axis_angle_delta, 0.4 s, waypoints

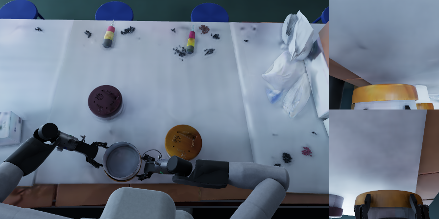R 264 68 67, 9 62 -78, -99 16 2, 70. L 290 230 102, -13 -78 -61, 99 -16 -1, 70. Camera 65 -28 1177, 40 1 -92, 8 -100 2

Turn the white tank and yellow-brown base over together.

right position: 2.2 -3.7 11.3; rotation: 0.98 0.17 0.06 19.3
left position: 1.7 -5.0 10.1; rotation: -0.75 0.65 0.14 12.9
